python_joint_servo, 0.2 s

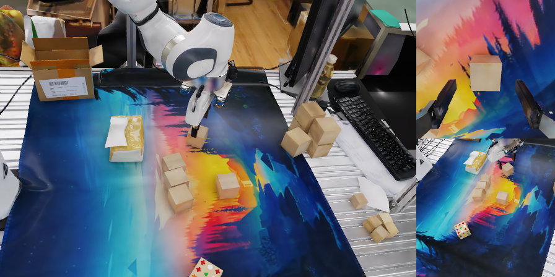R joints -2 22 20 -127 -13 146 -79, 524 173 77, 0 -1 -100, 48 88 -1, 80. Camera 324 -537 778, 22 66 -72, 98 -17 14
arm.servo_j([-0.035, 0.376, 0.345, -2.210, -0.221, 2.553, -1.385])
arm.gripper.move(0.080)

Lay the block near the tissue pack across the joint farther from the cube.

arm.servo_j([-0.011, 0.468, 0.311, -2.194, -0.275, 2.640, -1.349])
arm.gripper.move(0.081)
